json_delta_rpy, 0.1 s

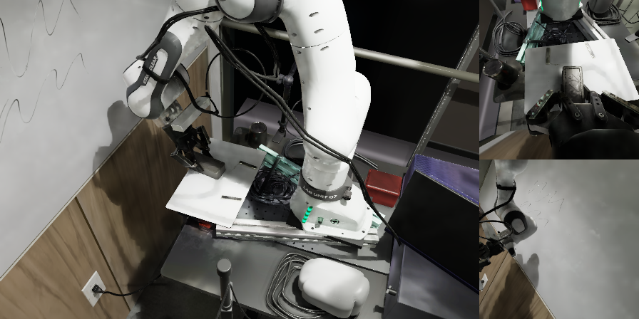R 347 -15 76, -61 8 -79, 14 99 -1, 49. Camera -34 672 947, 25 -63 -74, -93 -37 0

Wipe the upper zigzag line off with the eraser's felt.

{"arm": {"position": {"x": 0.1, "y": 0.0, "z": 6.6}, "rotation": {"roll": -0.1, "pitch": -0.3, "yaw": 0.0}, "grip": 0.10}}
